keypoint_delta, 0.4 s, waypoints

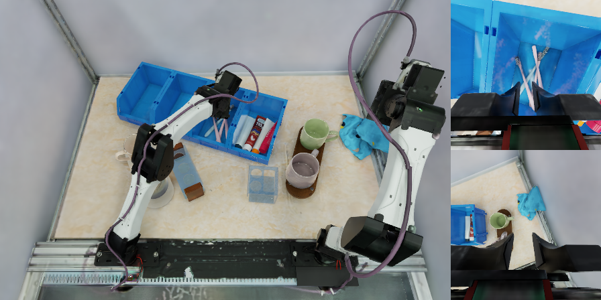R 408 649 467, 27 68 68, 92 1 -38, 45. L -53 887 658, -6 78 63, 98 15 -9, 27. Camera 964, -2 87 49, 100 3 0

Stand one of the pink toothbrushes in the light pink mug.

R500500500500500500500500500 L512547516445470532455468507
